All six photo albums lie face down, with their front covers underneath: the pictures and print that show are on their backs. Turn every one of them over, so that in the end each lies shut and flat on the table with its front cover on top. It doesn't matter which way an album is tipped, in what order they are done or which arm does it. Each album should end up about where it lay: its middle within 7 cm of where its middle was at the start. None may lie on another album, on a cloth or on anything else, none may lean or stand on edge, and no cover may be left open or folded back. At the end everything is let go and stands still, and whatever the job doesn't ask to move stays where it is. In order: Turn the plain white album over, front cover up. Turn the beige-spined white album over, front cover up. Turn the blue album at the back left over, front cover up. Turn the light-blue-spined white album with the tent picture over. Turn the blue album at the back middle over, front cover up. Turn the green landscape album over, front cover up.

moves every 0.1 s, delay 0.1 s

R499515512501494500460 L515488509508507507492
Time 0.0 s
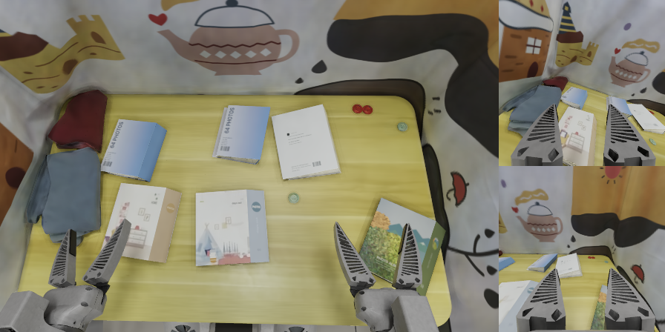C571 R559649274501534594600500499119e535612112 L425652273499540592594469515119e438610110

R499530523502488501460 L530476519517514514491
R499543538504483502460 L549476527520520520481e446521512
R498550546505479502460 L558479534520523524487e441537527
R499548546505480502460 L563485537519524526482
R500541543505482501460 L563490538518523526489
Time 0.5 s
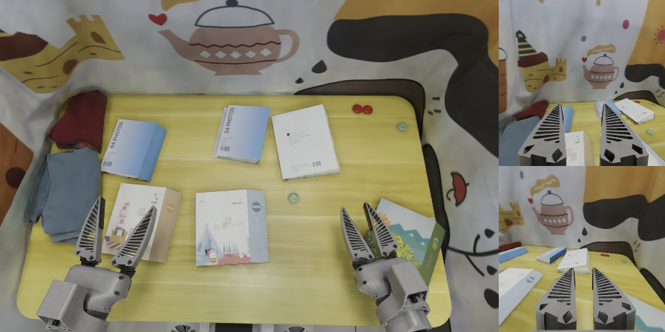C571 R557670288476531592597503525035e548631127 L444644284517516597598499482092e421618117

R501530534504486501473 L563497538516522526481
R503521527503490501491 L562500538515521527488
R501509515502495500500 L561506538514521527482
R499501507 L560511539514521527490
R498498501 L559519539513522529495
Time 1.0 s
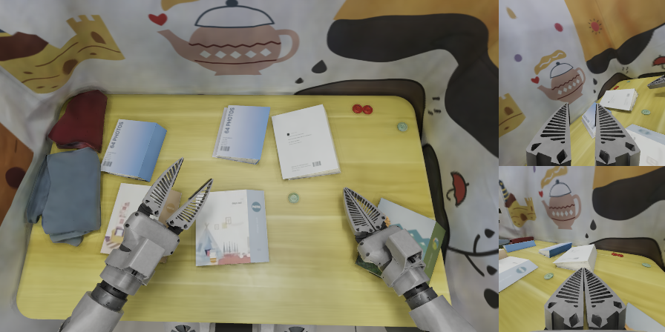C571 R558683300459526587591503542000e560643145 L476647301548509587574549454059e404637147

L558523540512522530500
L550526538510521528500
L543527535508519527500
L532526528505515523500
L523522523503512519500
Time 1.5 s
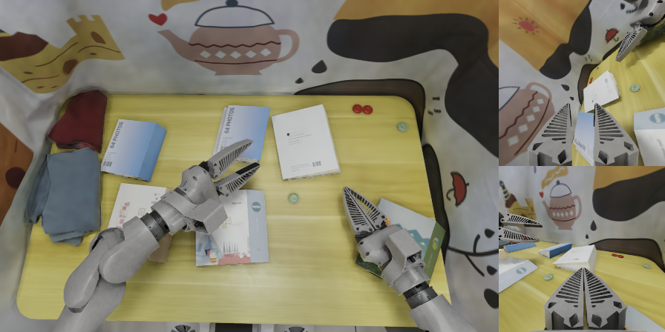C571 R557682301459526587591502542000e560643146 L504664315569526568523580445056e396642187

L511511514501507511500
L502499508501502504500
L500498502
L500500501
hold
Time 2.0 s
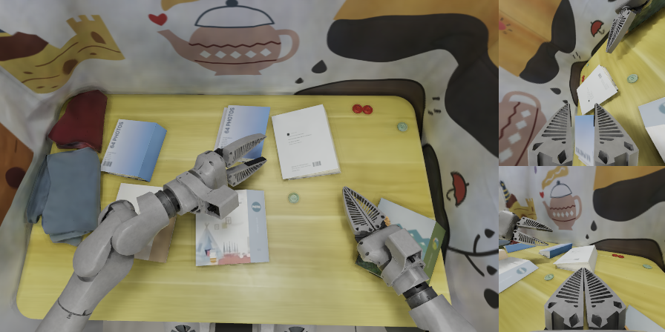C571 R557682301459526587591502542000e560643146 L508668320570534562508583445056e396641200

R496507508
R492513516
R493511522
R494507523
R496503521
R499501518
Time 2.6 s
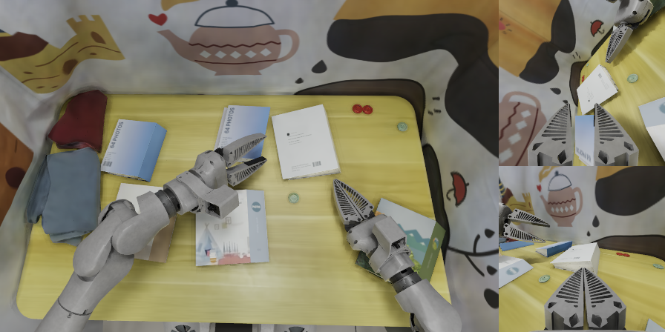C571 R553687308458526587590502543000e559646152 L508668320570535562508583445056e396640200

R500501514
R500502512
R501498509
R501495507
R501492507 L501503499
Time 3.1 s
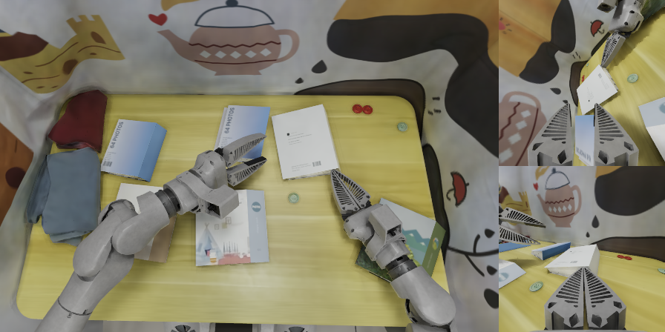C571 R552687313458526587590502543000e559648157 L508668320570535562508583445056e396641200

R501490508 L503506499
R500488509 L505510498
R500486510 L508512497
R500485511 L511516495
R501484512 L513519494
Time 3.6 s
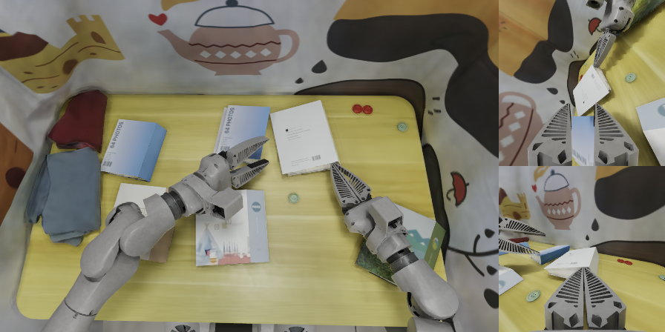C571 R552683317458527587590502543000e560648159 L510672319570535563508583445056e398641200

R501483512 L514524494
R501483513 L516526493
R501482513 L522517509
R501482514 L528507526
R501483514 L525495534
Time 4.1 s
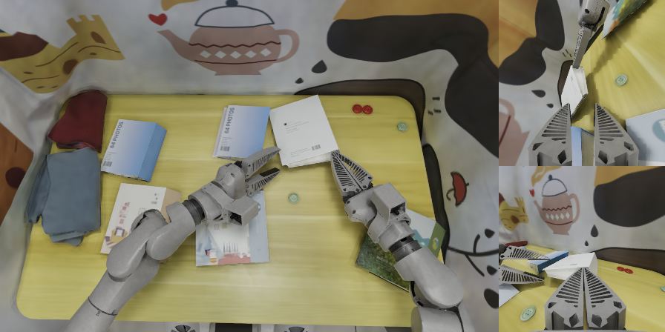C571 R551676322458527587590502543000e562649164 L519684320570536562507583444056e403643203

R500483514499500500500 L521492532
R499484513496500500500 L515491525501500499496
R500485513494501500500 L512490521
R500486512494501499500 L507490515501501499479
R500487511495500499500 L504491511501501499483
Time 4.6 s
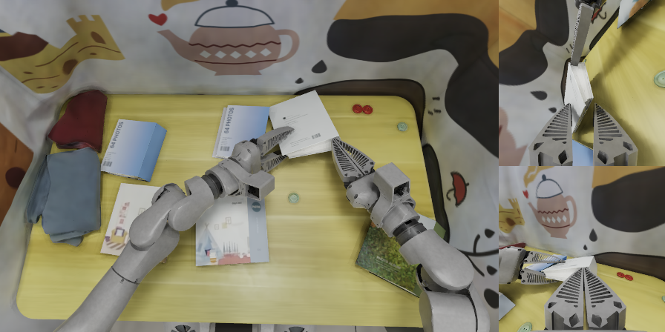C571 R550670328459532585591504542000e565650171 L526682332570535562508583445047e412642215

R499489510496500500500 L502492505501500499460
R499492509496500500500 L502493501500500499467
R500493503 L502491499500501500478
R502494498 L502488497499501500481
R505496487 L502485496499501500481
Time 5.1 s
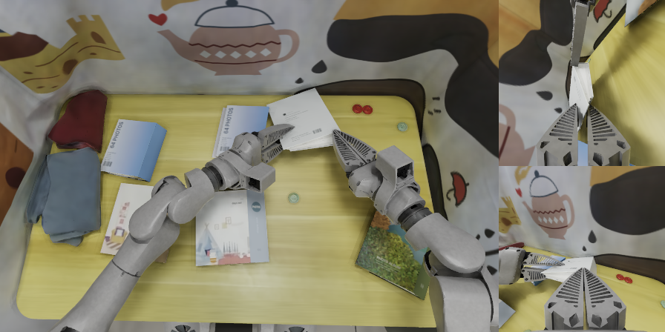C571 R550667331459538583591506542000e567649178 L526678336570534563508584446019e412641217

R508499478 L502485496500501499482
R505502484 L501492497500500499484
R501501494 L499500498499500500486
R500498499 L499501499499500500486
R500498499 L499501499499500500486
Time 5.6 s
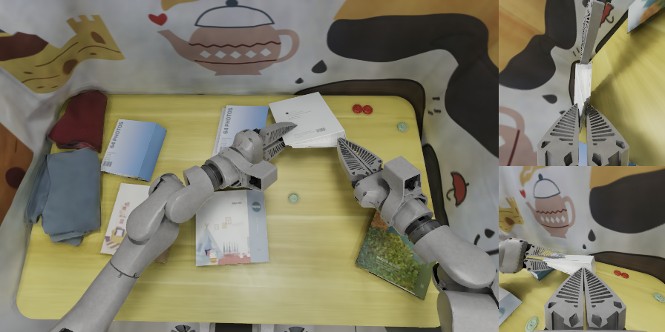C571 R552667325459538583591506542000e568649173 L527673334570534563508584446015e412641217

R500498499 L499500500
R500498500
R500498500
hold
hold
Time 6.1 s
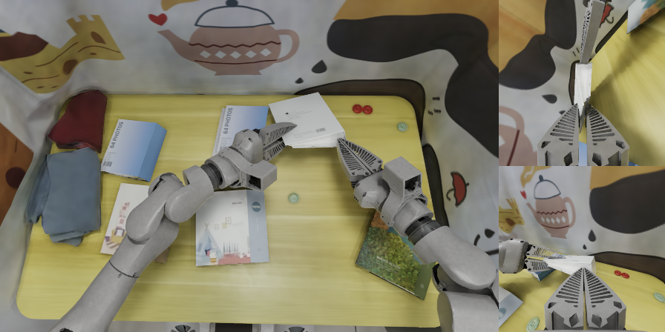C571 R552666325459538583591506542000e568649173 L527673334570534562508583445015e412641217

hold
hold
R505497495 L500495500
R510494490 L501489499501500499490
R518488484 L502480499501499497490
R524484482 L502473499501498495490
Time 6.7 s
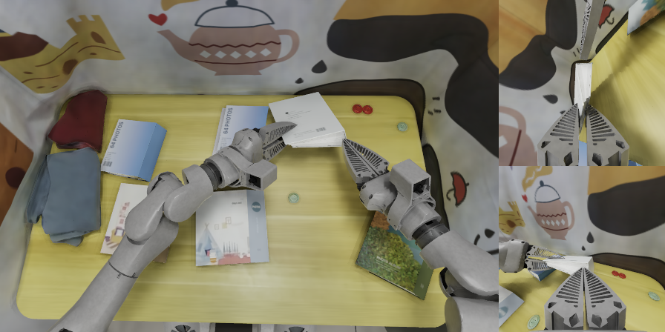C571 R555663323459537583591506542000e569648171 L527671334570534562508583445015e412642216

R523484484 L503470498496496490490
R519485487 L504470497492495486490
R510492493 L505472496486492481490
R502500497 L506474496481490477490
R499503499 L507479495476489473490
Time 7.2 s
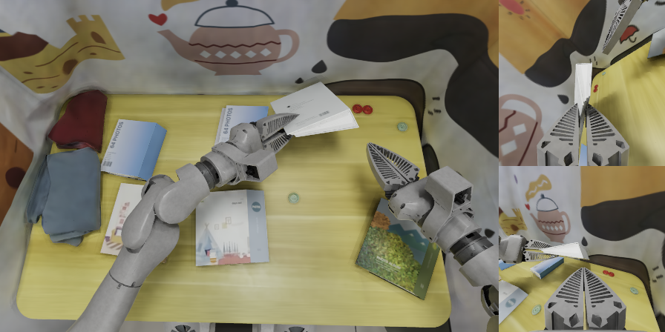C571 R565656317459537583591506542000e574646169 L527658334571529565532569435015e417645211

R499502499 L507481495473488471490
R499502499 L507486494470487470490
R499502499 L507488494469487469490
L507492494469487469490
L508494494469487469490
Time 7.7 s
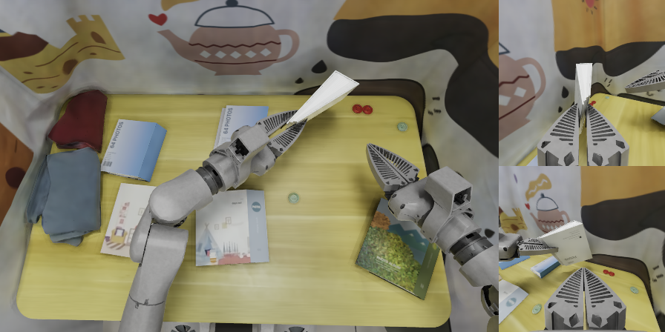C571 R564656317459538583591506542000e574646169 L528652332570527566567505426015e436650202

L507497495468487469490e538496489
L506499496467487470490e536493492
L503505496468487472490
L506506496468487471490
L504513495469488473490
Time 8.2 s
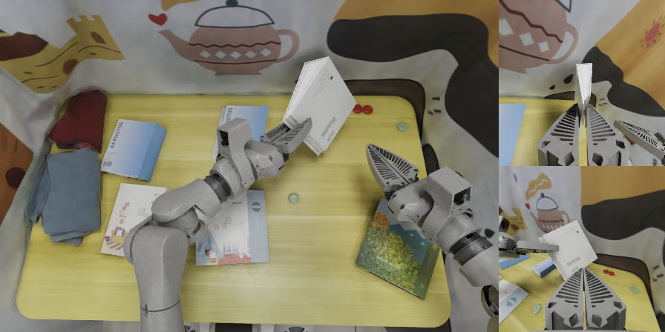C571 R564656317459538583591506542000e574646169 L530652331570528566564434460015e453648196

L502521496467487474490
L503527495467488476490
L501531496468487477490
L500534497475489483490e495503491
L499534497482492490490e496502493
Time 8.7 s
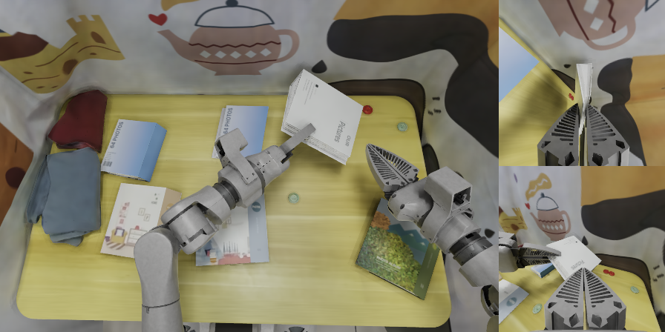C571 R564656317459538583591506542000e574646169 L532661329570531565535407508015e452649193

L499528498490496497490
L500524498495498500490
L501519498
L500516499498498501490e481504501
L500511500e478505503
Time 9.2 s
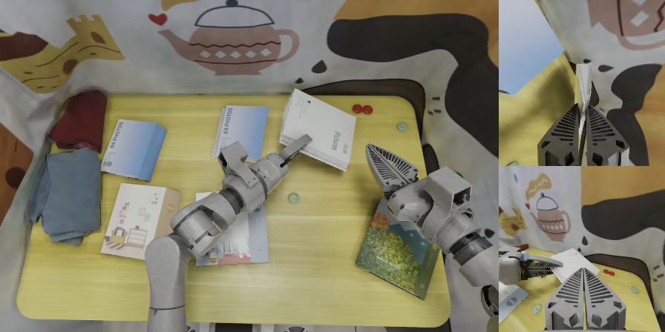C571 R564656317459538583591506542000e574646169 L533672328568536564528407522014e450650191

L494514501
L496514502500499501540
L499516502500499501540
L500522502499499501531e479502509
L501525503499499500507e476501512
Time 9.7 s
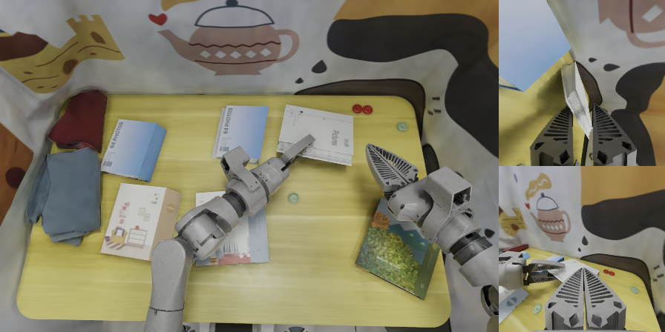C571 R564656317459538583591506542000e574646169 L534677327568536564528407522050e444651192

L494525505
L495517504
L499507502
L498504502e494500504
L498502502e494500504
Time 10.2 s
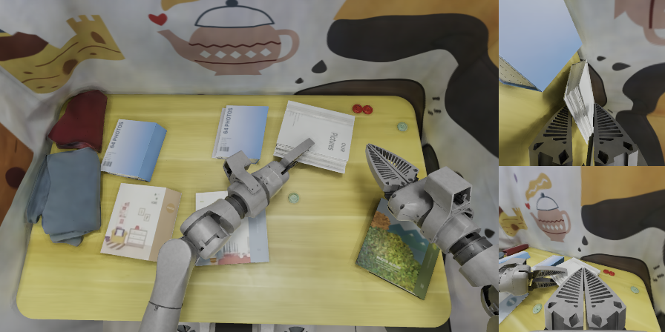C571 R564656317459538583591506542000e574646169 L534684328568536564528407523053e438651195

L496504502
L498504502
L499503501
L499502501
hold
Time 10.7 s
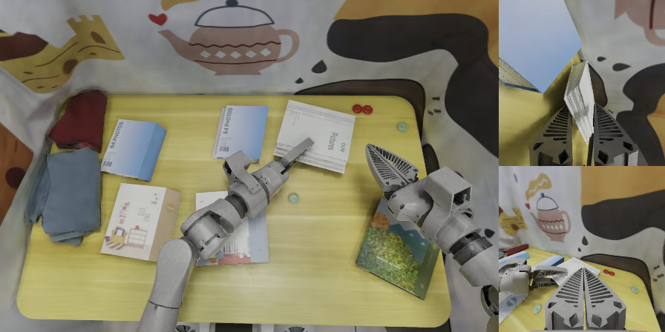C571 R564656317459538583591506542000e574646169 L534685328567537564528407523053e437651195

hold
L492500492
L484499484
L476500475
L473502470e478503470
L471502467e476501467
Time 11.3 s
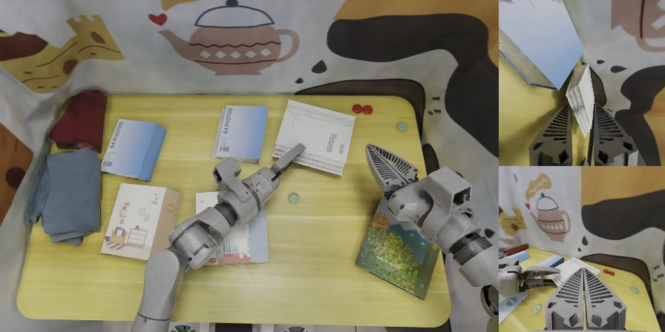C571 R564656317459538583591506542000e574646169 L527683323567536565528407523053e433652189

L470503467
L481503478
L495504489
L500502496
L500501497
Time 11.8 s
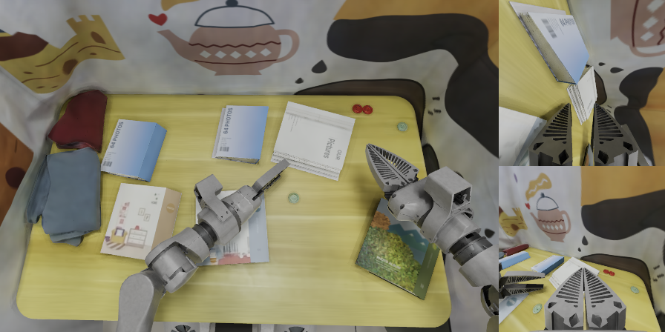C571 R564656317459538583591506542000e574646169 L518683313567537565528407523053e426652179

L500501497
L500501498
hold
hold
hold
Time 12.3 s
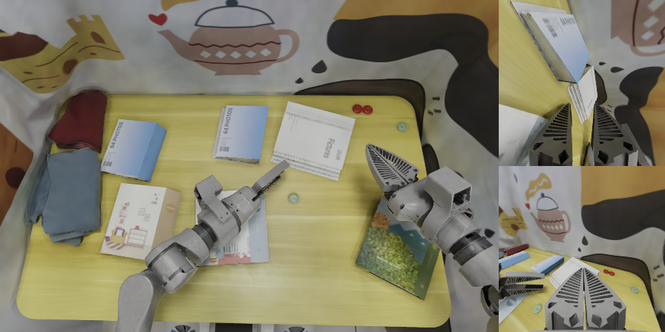C571 R564656317459538583591506542000e574646168 L518684313567537565529407523053e426652177

R485503491503496495514 L485489491499497500500
R470506482507492491506 L470478483498494500500
R454509472511488487506 L455472472497491499505
R445512465512485484500 L445472466497489499505
R441513462513484483505 L441477463496488499506
R441513462514485483505 L440480464496487498500
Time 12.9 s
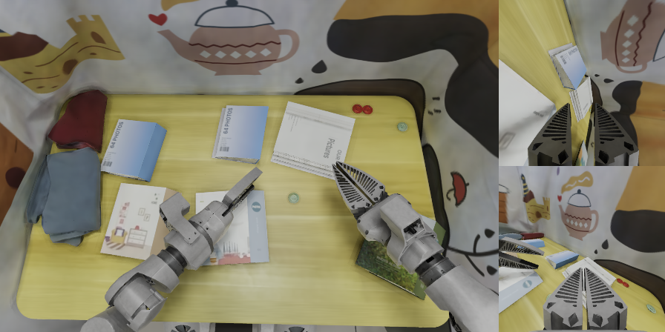C571 R544660306451534580580481557005e572642153 L498672302558539572524408530057e425648158

R440512462515485484506 L440484464496487498505
R440511462515485485500 L440486463496487498500
R441511462516485485506 L440489463495487498505
R441512462516485485500 L440490464496487497500
R441512463516486486506 L440493464496487497500
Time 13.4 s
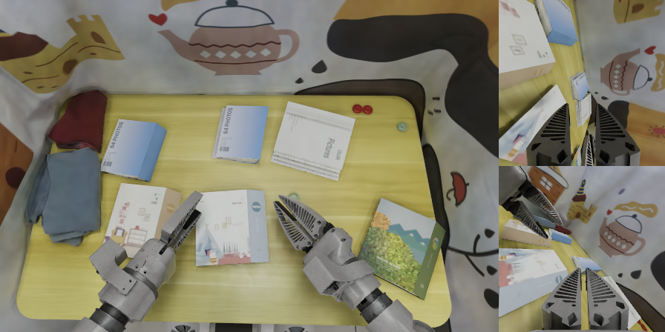C571 R513665288440529575553444564012e572634137 L467663285543541580514409539063e424633130

R441512463517486486500 L440496464496487497500
R441512463517486486506 L440499464496486497500
R441511463517486487500 L440502464496486497500
R442510465518487488500 L445505467496488498500e494448472
R442510466519488488500 L450508470497489498500e489452479
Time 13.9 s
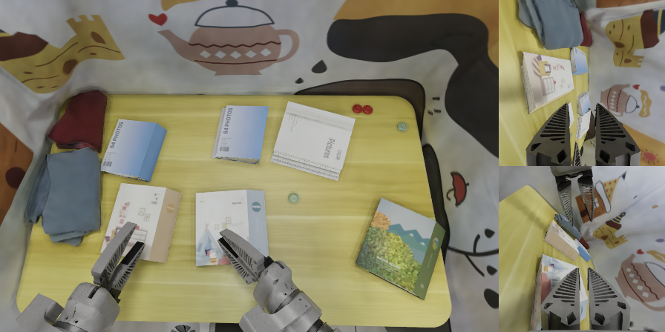C571 R481671269430524567521417552019e572632133 L437661268526544586500411546064e426610110

R442510467519488488500 L462511476497492499500
R442509468520488489500 L470514481497494499500
R448509472518489490500 L483508491499496499500
R454509476516491492500 L494504497
R467506484512494494500 Le489493499
